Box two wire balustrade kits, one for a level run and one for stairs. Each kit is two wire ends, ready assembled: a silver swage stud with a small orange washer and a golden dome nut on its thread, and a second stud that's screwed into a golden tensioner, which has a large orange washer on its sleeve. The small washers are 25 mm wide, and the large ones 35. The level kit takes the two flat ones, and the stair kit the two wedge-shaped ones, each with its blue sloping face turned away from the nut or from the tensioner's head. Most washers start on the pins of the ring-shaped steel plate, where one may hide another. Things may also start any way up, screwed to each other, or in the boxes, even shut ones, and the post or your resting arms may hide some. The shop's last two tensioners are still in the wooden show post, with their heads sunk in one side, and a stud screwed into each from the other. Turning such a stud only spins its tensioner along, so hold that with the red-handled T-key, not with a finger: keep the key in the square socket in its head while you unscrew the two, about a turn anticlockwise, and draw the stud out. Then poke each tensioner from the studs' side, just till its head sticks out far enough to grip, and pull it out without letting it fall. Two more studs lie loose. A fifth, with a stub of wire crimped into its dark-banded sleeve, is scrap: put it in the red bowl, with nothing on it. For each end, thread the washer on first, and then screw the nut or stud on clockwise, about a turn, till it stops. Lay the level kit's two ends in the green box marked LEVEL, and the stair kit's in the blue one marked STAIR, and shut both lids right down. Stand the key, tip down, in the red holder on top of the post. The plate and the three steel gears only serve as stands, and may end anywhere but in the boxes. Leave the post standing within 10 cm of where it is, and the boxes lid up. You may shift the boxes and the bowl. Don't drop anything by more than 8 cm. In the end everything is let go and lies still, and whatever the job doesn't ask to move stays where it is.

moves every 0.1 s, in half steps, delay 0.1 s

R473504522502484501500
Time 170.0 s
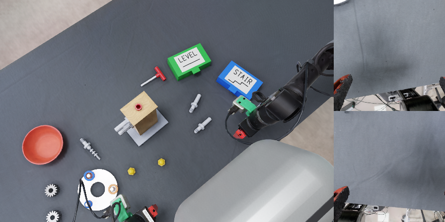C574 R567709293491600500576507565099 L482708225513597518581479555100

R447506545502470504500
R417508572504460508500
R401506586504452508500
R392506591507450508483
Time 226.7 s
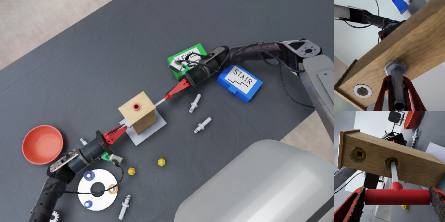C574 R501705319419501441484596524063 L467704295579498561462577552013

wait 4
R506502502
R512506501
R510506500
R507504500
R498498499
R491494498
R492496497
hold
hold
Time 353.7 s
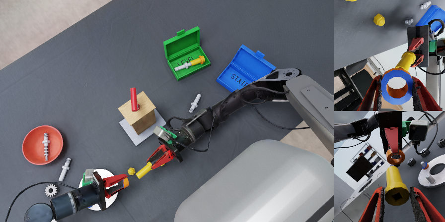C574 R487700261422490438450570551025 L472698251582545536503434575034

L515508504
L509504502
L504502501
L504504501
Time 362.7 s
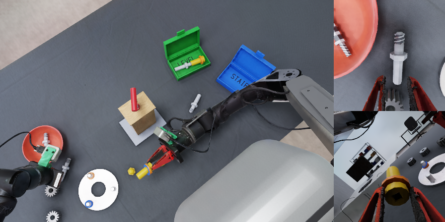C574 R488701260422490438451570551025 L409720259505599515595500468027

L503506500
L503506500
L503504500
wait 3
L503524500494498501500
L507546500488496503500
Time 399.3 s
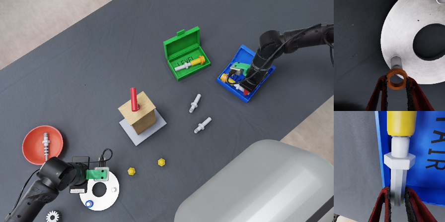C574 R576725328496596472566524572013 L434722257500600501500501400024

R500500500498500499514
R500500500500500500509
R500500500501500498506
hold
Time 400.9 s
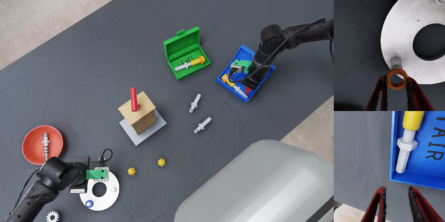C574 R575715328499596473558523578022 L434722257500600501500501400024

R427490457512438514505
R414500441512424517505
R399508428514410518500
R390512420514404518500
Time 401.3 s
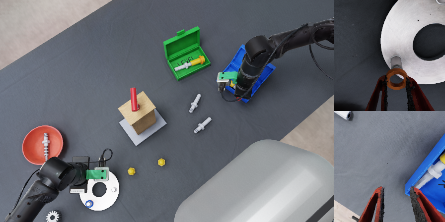C574 R562714321500598482517518597026 L434722257500600501500501400024

R386514415513402520500
R387518414513404520500
R410518426509424515500
R432516438507442510500
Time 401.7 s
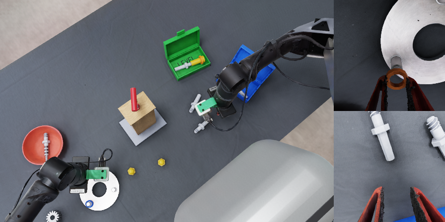C574 R542716309496600493454505588026 L434722257500600501500501400024

R456516459504464508500
R472518474502478504500
R488520486499490502500
R495520491
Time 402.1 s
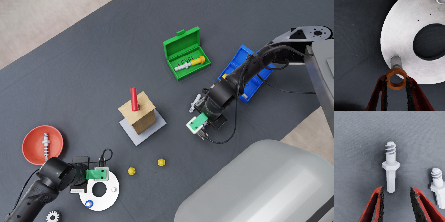C574 R534719302492600495434499575026 L434722257500600501500501400024

R498514496
R498506496
hold
hold
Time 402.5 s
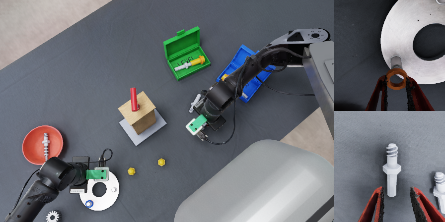C574 R534720302493600494433499575026 L434722257500600501500501400024

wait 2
R506524499
R512544501499498502500
R512552497497498500500
R509548492496500499500
R505538494
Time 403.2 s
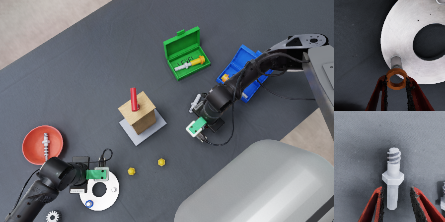C574 R534727301491599494432499573026 L434722257500600501500501400024

R504528495
R502514497
R501506498
R498502499499500502474
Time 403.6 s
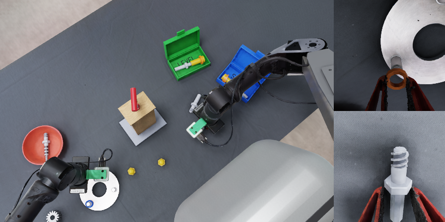C574 R535732301492599493433500574026 L434722257500600501500501400024

R500500500499500502474
R502500501500500500487
R502500501500500500488
R500500500500500500488
R500500500500500500488
R502468501
R503438502
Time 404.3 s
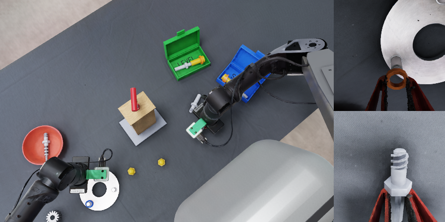C574 R535731300492599492432500574013 L434722257500600501500501400024

R498446506
R496474515
R501492508
R502496504
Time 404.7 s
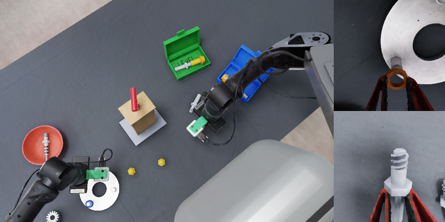C574 R534725301491599492432500573013 L434722257500600501500501400024

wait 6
R477482480494500508490 L515472497504512495490
R452464461487500517490 L530444493509524492490
R415458437476500532490 L550416488516542489490
R392460424470502542490 L563406480518554486490
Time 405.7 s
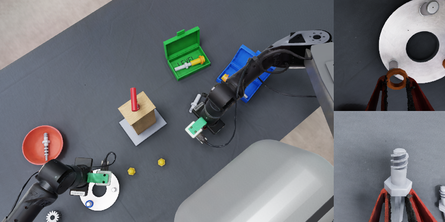C574 R530721296484598486434500575013 L439715255505600503487504401024

R386464412467502543490 L573404478521558486490
R390468410466502542490 L570404478523558490490
R388470406466500542490 L571406476522558491490
R392472404466500542490 L570408478522556494490
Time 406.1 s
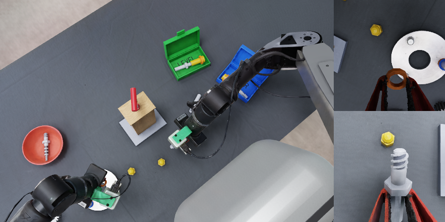C574 R508713280456583466436498576013 L454697251517598512448519417024

R392470402466500542490 L557428485518544496490
R391470399463500542490 L544446489515534497490
R391470396463500542490 L532470494511524499490
R392470394464500540490 L525482497506516499490
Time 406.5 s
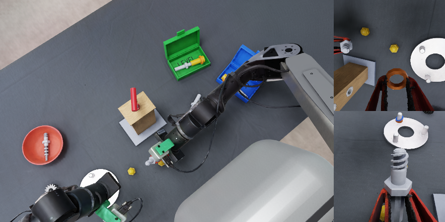C574 R487706264434556450438497578013 L465684247524596516427529438024

R407474404469500534490 L519500502503508500490
R423476413472498529490 L515510504
R457486444484498518490 L510510503
R483496469492498507490 L510506500
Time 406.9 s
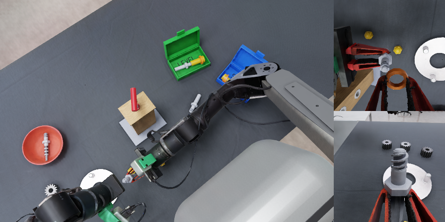C574 R470701250424531443440499580013 L467684247524596517424530442024

R497498488 L506502502
R498498496 L504502501
R500498497 L504502501
L504502501
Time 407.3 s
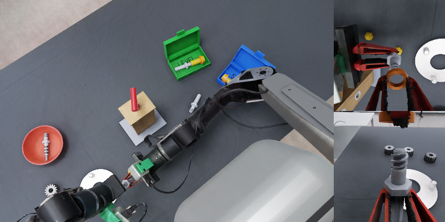C574 R469701247424528442439499579013 L467684247525595517424530442024

hold
hold
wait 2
L502510504503498500490
L501518508506496499490
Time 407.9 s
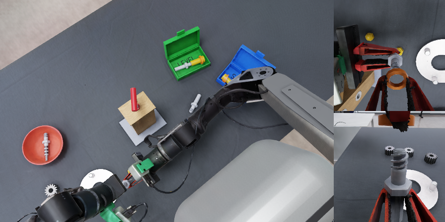C574 R469701247424528441439500579013 L468685247525595517424530442024

L502514504
L501506498
L500504503
L501508506
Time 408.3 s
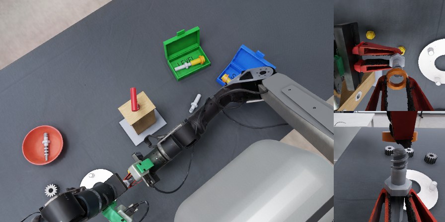C574 R469701247424528441439500579013 L468687248525595520425532442024

L500506503
hold
hold
hold
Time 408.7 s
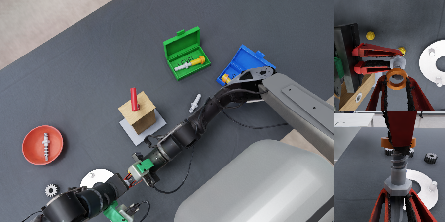C574 R469701247424528441439500579013 L469687248525595519425532442024

L493496500
L490492497
L491492498
L493494500
L498500503
L501504506
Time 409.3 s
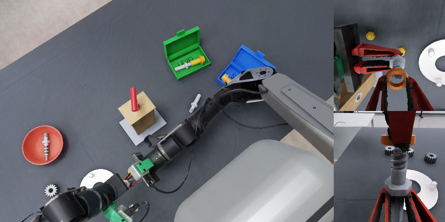C574 R469701247424528441439500579013 L468687248525595519425532443024

L502510504
L499514502
L502518501
L502518504
L503512502
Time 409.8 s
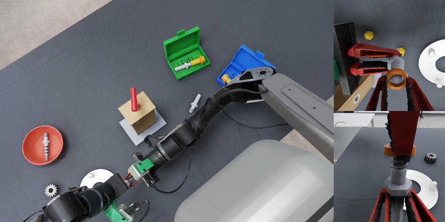C574 R469701247424528441439500579013 L468690249525595520425532442024

L502506501
hold
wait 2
L500510503
L504522505496500502490
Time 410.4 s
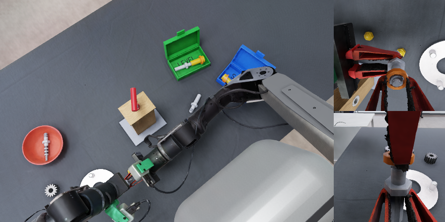C574 R469701247424528441439500579013 L469691249525595520425532442024

L503518502
L503508502
L500500500500502500524
L500500500502502501524
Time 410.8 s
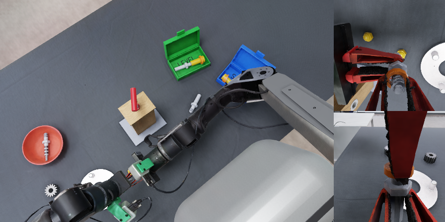C574 R469701248424528442439500579013 L470693250525595519425531442027

L498500499499500502517
hold
hold
hold
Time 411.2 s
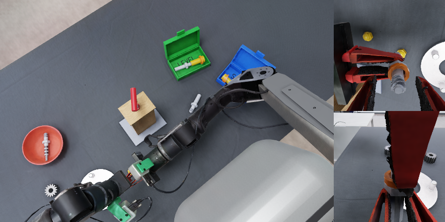C574 R469701248424528442439500579013 L470693250525595519424531442046

hold
L492470494
L489442489503500500500
L485452496
L488478499
L498496499
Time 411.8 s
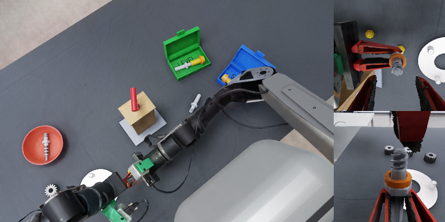C574 R469701248424528442439500579013 L468687249524595519425531442046

hold
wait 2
R530500493497496500490
R564500486493492500490
R584502486488490496490
